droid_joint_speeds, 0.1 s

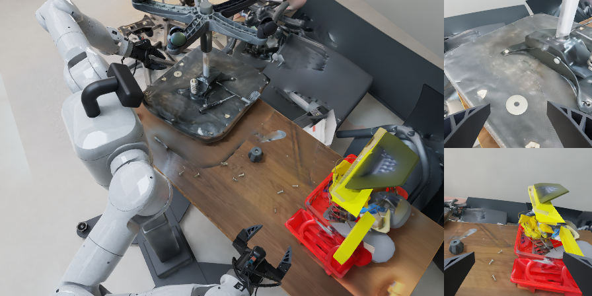R joints 18 64 -20 -123 55 8 51, 258 -420 331, 89 36 -29, 38 -92 2, 90. L joints 71 12 -9 -80 -92 -30 -34, 322 556 150, 77 -26 -58, -31 -95 0, 69. Camera 6 -584 1216, 26 47 -84, 88 -48 0

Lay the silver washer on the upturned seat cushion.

[0.00, 0.00, 0.00, 0.00, 0.00, 0.00, 0.00, 0.00, 0.01, 0.01, 0.01, -0.01, 0.00, -0.01, 0.01, 0.22]
